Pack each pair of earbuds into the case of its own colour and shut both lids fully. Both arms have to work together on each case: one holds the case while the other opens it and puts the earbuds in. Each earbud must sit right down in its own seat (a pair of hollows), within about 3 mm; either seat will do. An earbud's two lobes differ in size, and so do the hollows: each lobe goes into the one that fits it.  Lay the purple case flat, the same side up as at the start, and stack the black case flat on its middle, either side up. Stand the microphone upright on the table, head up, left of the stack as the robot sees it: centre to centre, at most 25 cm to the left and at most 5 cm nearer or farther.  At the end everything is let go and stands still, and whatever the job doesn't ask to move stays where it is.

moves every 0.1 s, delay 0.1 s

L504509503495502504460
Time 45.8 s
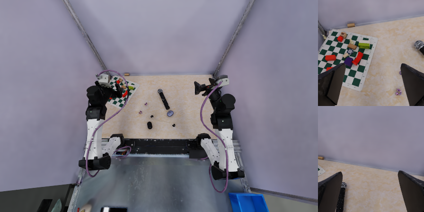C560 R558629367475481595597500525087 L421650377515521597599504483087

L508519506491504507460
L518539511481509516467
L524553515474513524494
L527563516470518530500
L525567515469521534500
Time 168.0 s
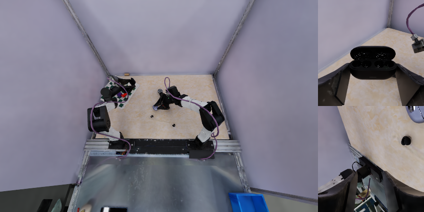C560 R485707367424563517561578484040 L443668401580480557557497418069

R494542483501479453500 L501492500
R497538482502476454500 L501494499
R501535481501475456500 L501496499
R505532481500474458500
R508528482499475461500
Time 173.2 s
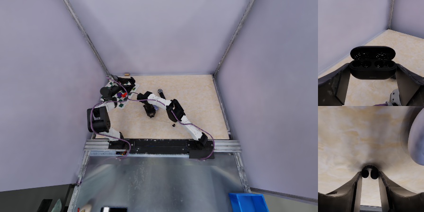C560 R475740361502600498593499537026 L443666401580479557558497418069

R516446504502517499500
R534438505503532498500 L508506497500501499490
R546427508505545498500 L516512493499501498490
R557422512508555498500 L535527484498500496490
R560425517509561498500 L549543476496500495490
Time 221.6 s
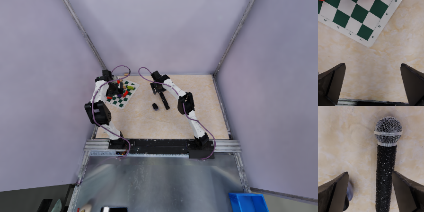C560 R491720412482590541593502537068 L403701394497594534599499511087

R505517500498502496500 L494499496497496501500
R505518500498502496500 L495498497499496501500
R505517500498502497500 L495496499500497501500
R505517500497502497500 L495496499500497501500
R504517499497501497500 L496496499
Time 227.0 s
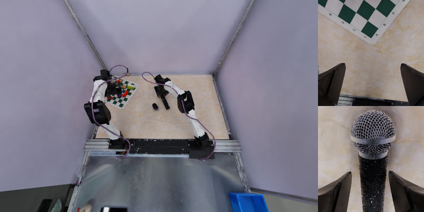C560 R498736413487593533593500536039 L401701393495595532599500517087

R500498500500500501462
R500498500500500501462
R500498500500500501462
R499491500
R499484500
R496464498503500502490
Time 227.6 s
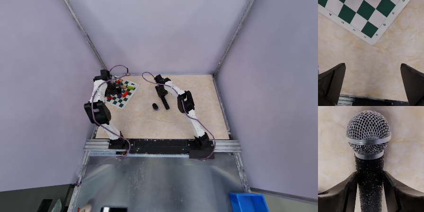C560 R498736413487594533593500536039 L401701393495595532599500517087

R491444497506499504490
R483425496511497508490
R477406493516495512490
R470393492521494516490
R464390489523493518490
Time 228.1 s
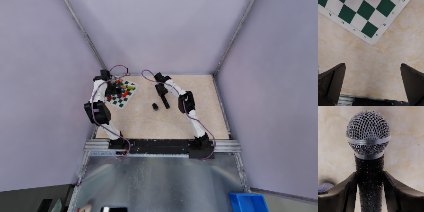C560 R497725411485592535593501537039 L401701393495595532599500517087

R460408489525492520490
R458429490525492520490
R457446490525491520490
R453447493528491522490
R447439496532490526490
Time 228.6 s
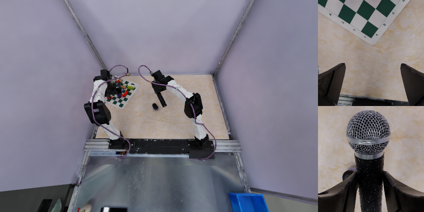C560 R488705404468580550589507546039 L401701393495595532599500517087

R445429497535490529490
R444421499536490530490
R445418500537490531490
R446420499537490531490
R449423496536490531490
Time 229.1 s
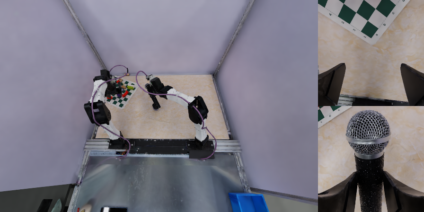C560 R473700399448558563581511558039 L401701393495595532599500517087

R450424493536490531490
R451420492536490532490
R455422491535491531490
R459426491534492531490
R464441492530493528490
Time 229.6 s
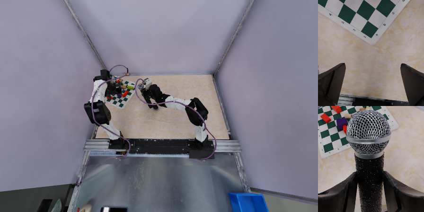C560 R459694395432528567572510569039 L401701393495595532599500517087

R469459492527494525490
R471476492524494522490
R473485490522494521490
R473486488523493521490
R473480486524493522490
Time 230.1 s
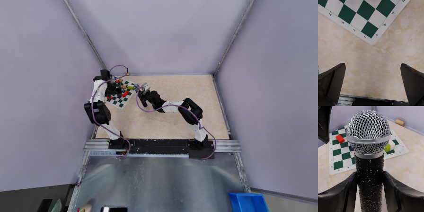C560 R450696393425504566566507575039 L401701393495595532599500517087

R473476484525493524490
R474475482525493524490
R478470483523494523490
R482467484521494521490
R488468487516495516490
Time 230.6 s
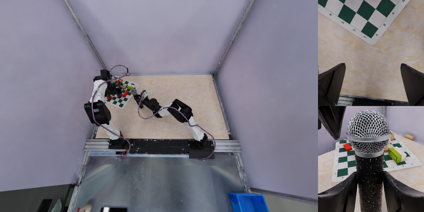C560 R443703391422483560561502579039 L401701393495595532599500517087

R491468488512496513490
R493468490509497510490
R494469491508498510490
R494469491508498510490
R494469491508498510490
